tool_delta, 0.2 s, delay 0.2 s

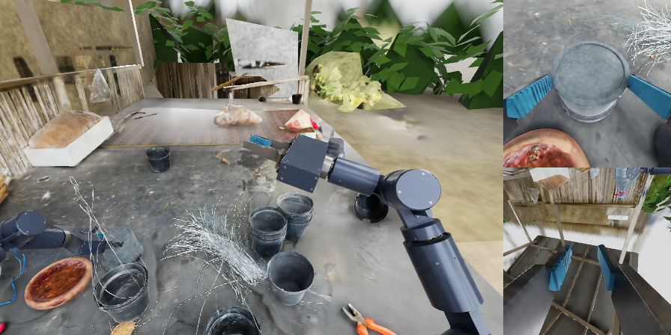R 3 219 495, -92 -17 37, -37 -3 -93, 32. L -511 664 622, 33 69 64, 90 -3 -43, 92. Base. Camera 774, 0 50 87, 100 -1 0

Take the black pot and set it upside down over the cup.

R500500500500500500499 L502504487500500501500 B500500500
